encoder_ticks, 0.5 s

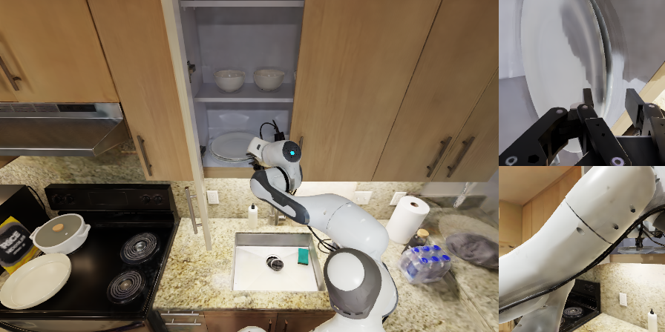R joints 112 -51 -88 -106 -50 155 -92, 741 140 700, 67 50 -55, -44 -34 -83, 37. Camera -124 4 1273, 81 13 -57, 16 -99 0
3320,1464,1049,845,1484,3812,1002,37

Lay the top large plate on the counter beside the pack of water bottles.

3370,1461,1028,900,1487,3821,1007,38
